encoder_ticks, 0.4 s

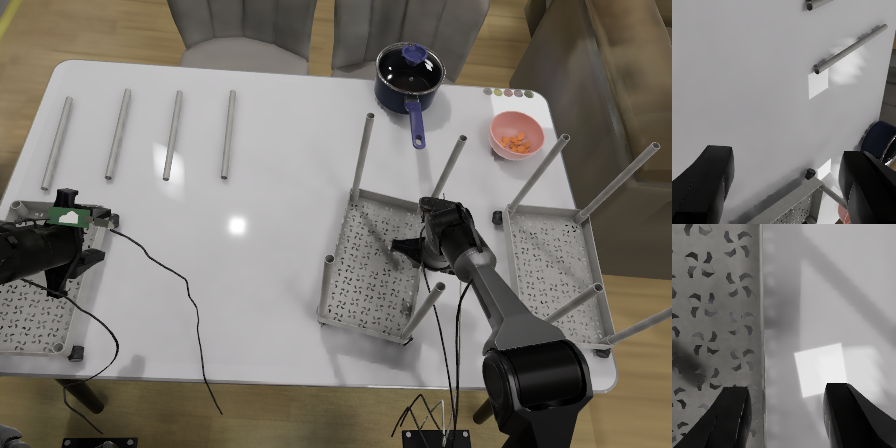R joints 11 107 -78 -10 53 32, 384 -226 89, 15 -11 -98, -18 -98 8, 33. L joints 26 82 -62 -39 58 -36, 328 327 225, 61 -27 -74, 74 -15 66, 50. Camera -3 -2 919, 48 -4 -88, 5 -100 8
2176,3261,1158,1936,2649,2410,33,2343,2977,1337,1599,2709,1643,50

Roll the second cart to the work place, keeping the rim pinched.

2171,3257,1159,1973,2637,2403,33,2339,2997,1333,1589,2723,1644,51
